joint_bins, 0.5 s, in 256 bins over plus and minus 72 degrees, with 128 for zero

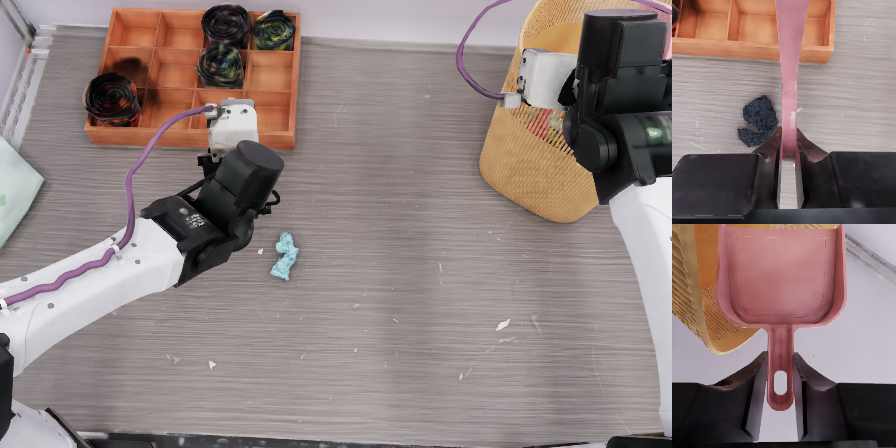R joints 7 89 95 -45 38 -86, 415 -385 353, 69 -52 -50, 60 3 80, 25. L joints -38 96 63 -11 -36 -28, 389 109 128, 82 10 -57, 11 -99 -1, 10. Camera 4 -33 863, 40 1 -92, 5 -100 2

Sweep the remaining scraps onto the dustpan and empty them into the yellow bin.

128 128 128 128 128 128 0 171 118 111 139 204 177 0
